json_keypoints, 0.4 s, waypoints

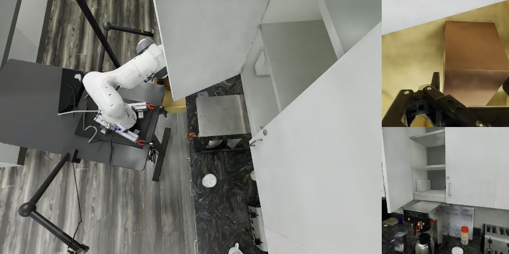R 119 489 -86, 53 -2 -85, 3 100 0, 81. Camera 491 -353 1421, -6 30 -95, 98 19 0
{"arm": {"points": [55.3, 490.7, 15.6, 117.4, 438.5, -86.1, 120.4, 539.2, -86.1]}}

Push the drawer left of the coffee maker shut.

{"arm": {"points": [23.7, 480.3, 106.9, 73.8, 422.6, 1.7, 74.8, 522.4, -5.0]}}
